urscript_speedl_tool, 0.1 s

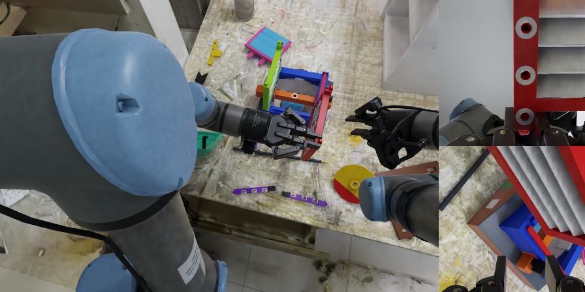R 248 663 328, -43 77 48, -39 -63 67, 33. L 142 623 272, 95 9 -30, 30 1 95, 17. Camera 885, -12 91 40, 99 13 0

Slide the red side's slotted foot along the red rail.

speedl(in_tool([0.000, 0.000, 0.000, 0.00, 0.00, 0.00]), a=5) # right
rq_move(161) # right
speedl(in_tool([0.016, -0.039, -0.011, 0.05, -0.16, -0.02]), a=5) # left
rq_move(255) # left
